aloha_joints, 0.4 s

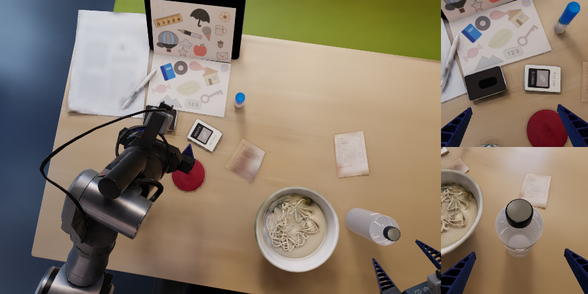R joints 22 -40 -38 -118 -84 75 -136, 291 -393 177, 60 38 -70, 53 -84 0, 103. L joints -28 11 -5 -113 11 98 85, 455 154 146, 51 -11 -85, -24 -97 -2, 103. Camera 407 16 904, 6 2 -100, 18 -98 -1
[-0.480, 0.200, -0.093, -1.971, 0.194, 1.708, 1.475, 1.00, 0.383, -0.698, -0.662, -2.061, -1.461, 1.308, -2.368, 1.00]

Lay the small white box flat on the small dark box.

[-0.901, 0.153, -0.227, -1.210, 0.308, 1.661, 1.438, 1.00, 0.454, -0.716, -0.786, -2.089, -1.555, 1.364, -2.385, 1.00]
